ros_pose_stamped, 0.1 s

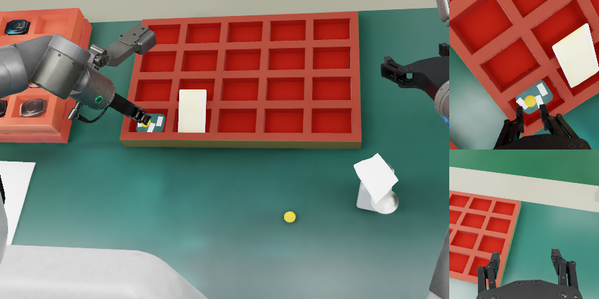R 470 -334 224, 80 21 -57, 25 -97 1, 72. L 464 140 54, 22 -12 -97, -48 -87 0, 24. Camera 19 -203 874, 41 19 -89, 9 -98 -16
right_pose: {position: {x: 0.4703, y: -0.3344, z: 0.2241}, orientation: {x: -0.878, y: -0.116, z: -0.462, w: 0.056}}
right_gripper: {position: 0.0724}
left_pose: {position: {x: 0.4644, y: 0.1396, z: 0.0545}, orientation: {x: 0.960, y: -0.248, z: 0.125, w: 0.032}}
left_gripper: {position: 0.0244}

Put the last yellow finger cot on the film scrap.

left_pose: {position: {x: 0.4654, y: 0.1386, z: 0.0713}, orientation: {x: 0.960, y: -0.249, z: 0.127, w: 0.033}}
left_gripper: {position: 0.0240}
